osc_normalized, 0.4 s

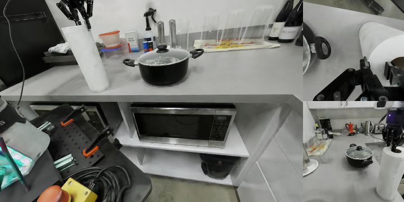R 369 156 267, 0 0 -100, -64 77 0, 26. Camera 113 -427 284, 56 59 -58, 65 -75 -13

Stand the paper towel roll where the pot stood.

[0.000, 0.000, 0.000, 0.000, 0.000, 0.000, 0.87]
